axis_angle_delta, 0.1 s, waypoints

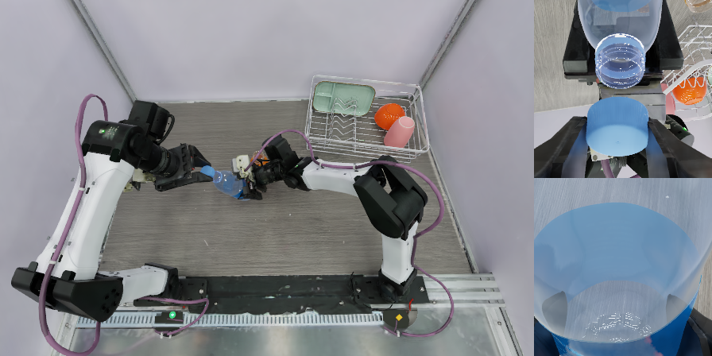R 287 117 99, -7 91 -42, 97 16 19, 55. L 237 181 276, 25 -29 -93, 97 16 21, 31. Camera -115 16 852, 50 2 -87, -1 -100 -2

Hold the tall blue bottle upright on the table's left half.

right rotation: 0.97 0.12 0.23 0.3; gripper: 4.3
left position: 0.2 0.0 -0.4; rotation: 0.27 0.13 -0.95 0.5; gripper: 2.0
